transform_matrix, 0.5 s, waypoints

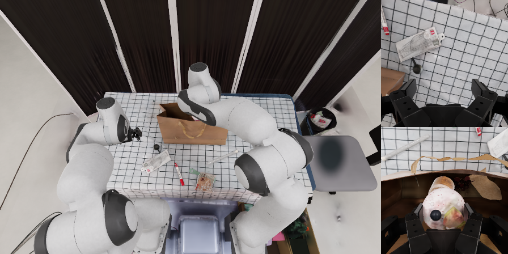R 518 24 272, -2 -2 -100, -2 100 -2, 57. L 356 375 244, 1 0 -100, -25 97 0, 85. Camera -95 27 1182, 50 3 -86, 4 -100 -1
right matrix: -1.000 -0.025 -0.018 0.518 -0.025 1.000 -0.016 0.024 0.018 -0.016 -1.000 0.272; gripper: 0.057
left matrix: -0.968 -0.249 0.006 0.356 -0.249 0.968 0.002 0.375 -0.006 0.000 -1.000 0.244; gripper: 0.085

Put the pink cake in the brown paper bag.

right matrix: -1.000 -0.025 -0.003 0.520 -0.025 1.000 -0.001 0.025 0.003 -0.001 -1.000 0.196; gripper: 0.018
left matrix: -0.968 -0.250 0.007 0.356 -0.250 0.968 0.001 0.375 -0.007 -0.001 -1.000 0.244
